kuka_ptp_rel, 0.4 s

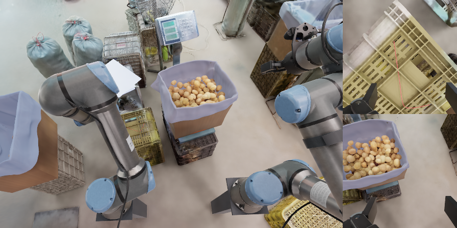R joints -72 -54 -111 -78 83 15, 370 -361 1202, 48 2 -88, 1 -100 -2, 88. L joints -67 -128 -119 -20 88 -40, 538 373 648, 5 -1 -100, 88 -48 5, 88. Camera -110 25 1754, 50 0 -87, -4 -100 -3

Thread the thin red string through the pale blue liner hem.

L: PTP_REL {A1 -1.66, A2 -6.33, A3 -1.00, A4 5.84, A5 1.39, A6 -6.45}
